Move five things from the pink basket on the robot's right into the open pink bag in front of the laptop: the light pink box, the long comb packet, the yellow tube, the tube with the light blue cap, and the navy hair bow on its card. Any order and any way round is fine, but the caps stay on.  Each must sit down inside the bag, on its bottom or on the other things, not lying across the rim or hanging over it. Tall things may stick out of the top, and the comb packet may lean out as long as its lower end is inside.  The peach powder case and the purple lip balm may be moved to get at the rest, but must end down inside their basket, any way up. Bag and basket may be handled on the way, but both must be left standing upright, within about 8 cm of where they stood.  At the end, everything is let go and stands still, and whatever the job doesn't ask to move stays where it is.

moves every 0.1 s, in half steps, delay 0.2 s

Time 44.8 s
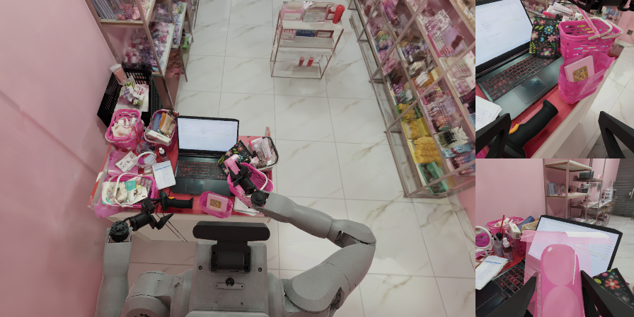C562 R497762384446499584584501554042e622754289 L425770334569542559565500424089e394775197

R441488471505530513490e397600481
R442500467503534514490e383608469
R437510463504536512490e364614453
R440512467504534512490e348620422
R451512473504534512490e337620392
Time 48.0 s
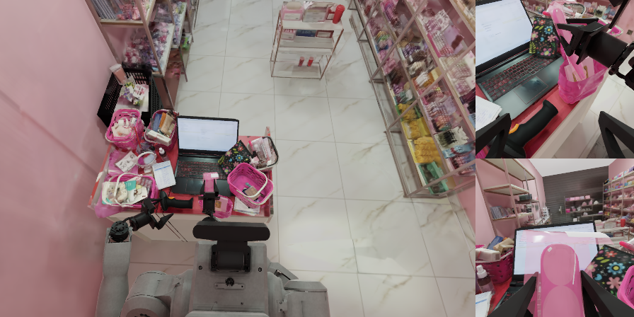C562 R472772369498484599599513504042e555799248 L425770334569542559565500424089e394775197

R498518495
R498518495
R498514495e511498505 Le501500498
R496516494
R498516495
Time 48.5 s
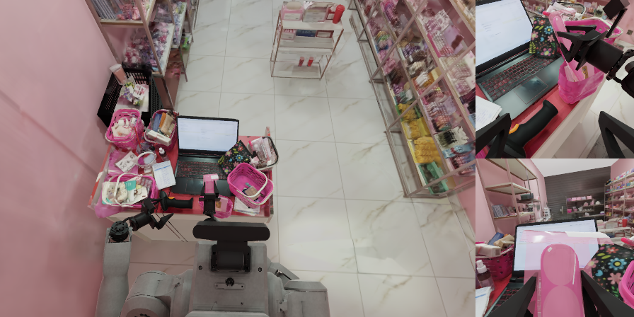C562 R472777369497484599599512505042e556799248 L425770334569542559565500424089e394775197

R501516498
R501518498
R501516498
R501510498498500499514
R499506497498500499514
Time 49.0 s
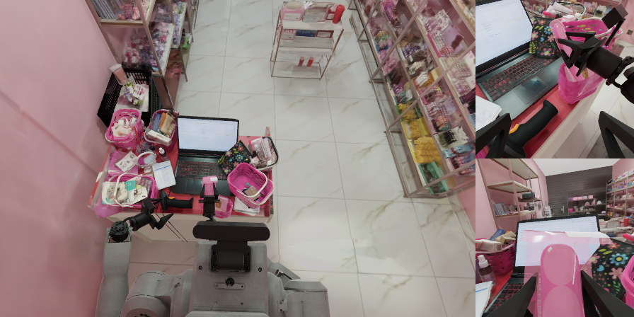C562 R471780368496484599599511505042e558799248 L425770334569542559565500424089e394775197

R499504497498500499510
R501504498
R501504498
R501504498
hold
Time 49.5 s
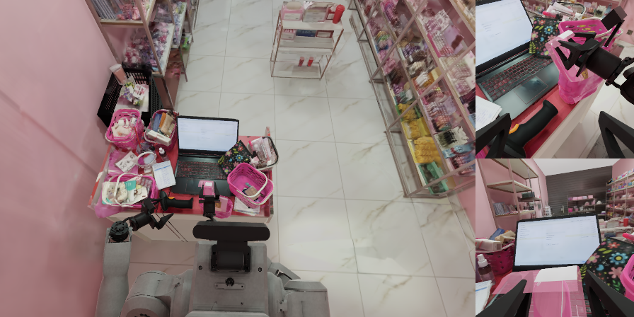C562 R471780368496484599599511505054e559798248 L425770334569542559565500424089e394775197

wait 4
R499472491491486501500
R501446483483474499500
R512438486484472496500e531498467
R524460499483474489500e527498472
R527490498479476487500
R514494497479472487500
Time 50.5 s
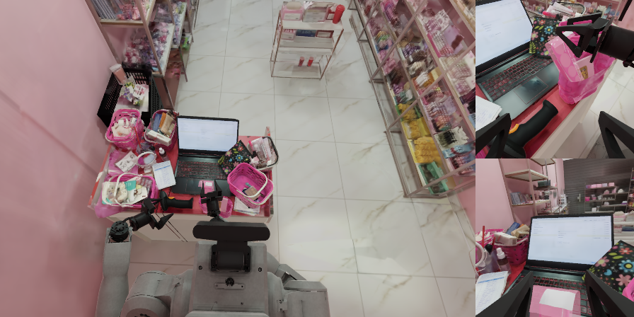C562 R473771367480496598598509520054e565798247 L425770334569542559565500424089e394775197

R530488510483476484500
R534482518485476485500
R531484515484474487500
R529488514485474485500
R531488515485474485500
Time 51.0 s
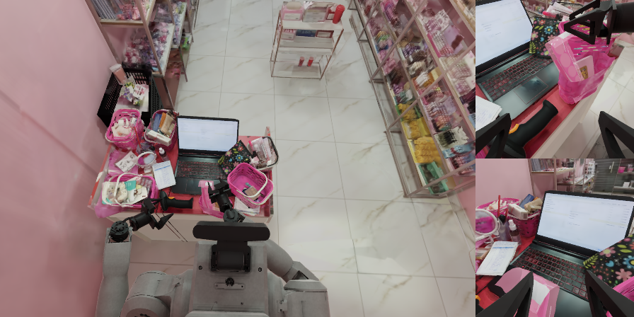C562 R478772367458519589591503542054e577795251 L425770334569542559565500424089e394775197

R533488516483474484500
R538490518483474484500
R539492520485474485500
R547496524483480482500
R552502526483484478500e575436576
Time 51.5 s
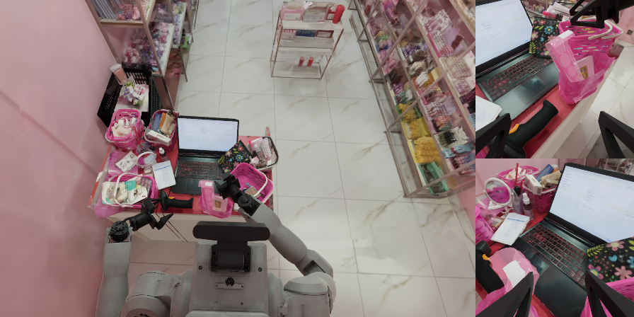C562 R485771370442540571578501563054e591788263 L425770334569542559565500424089e394775197

R557510530482488475489e576428579
R570514535480490470489e591404589
R582516542481492468487e598382592
R586518544481492468493e604360595
R574518535483494473500e591366583
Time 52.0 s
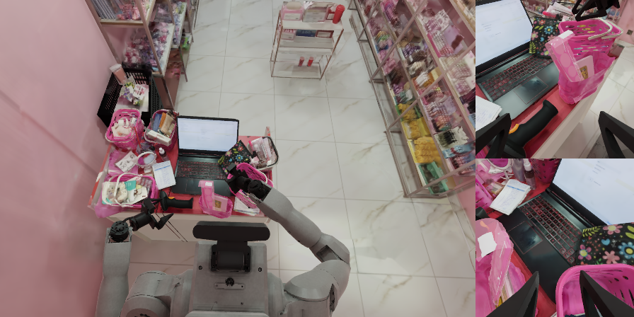C562 R495774374442560555569500573041e606774279 L425770334569542559565500424089e394775197

R585530541481496468494e585354583
R594542545478496465494e578340588
R585534541481496468500e566354577
R585550541481500466500e553364571
R588566543483504463500e541374569
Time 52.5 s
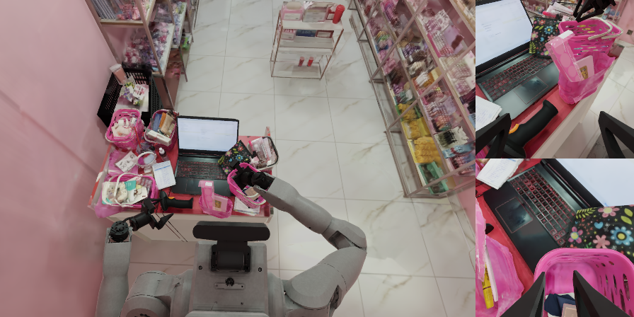C562 R503780377449573545565498576029e618757291 L425770334569542559565500424089e394775197

R579560539488506467500e532392559
R572572536490508468500e517414553
R562576532491508468500e504432549
R549570527494508474500e495452543
R526536521498504484500e494462534
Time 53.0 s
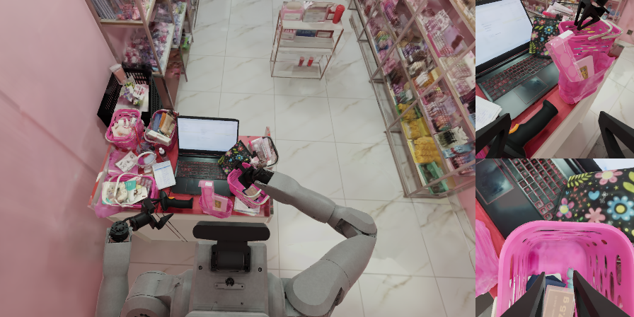C562 R512792380463585537564494576029e623742300 L425770334569542559565500424089e394775197

R506512518501502492500
R494506515502500496500
R494520504498500495500e487480525
R499524502496500494500e491472527
R499510508500500496500
